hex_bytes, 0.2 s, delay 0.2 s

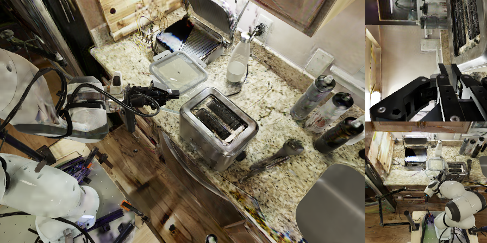R -24 612 438, 97 14 18, -13 99 -4, 12. Camera 872, 0 88 48, 100 0 0

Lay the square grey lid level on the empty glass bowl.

7549247CC82A7B17EFFFF
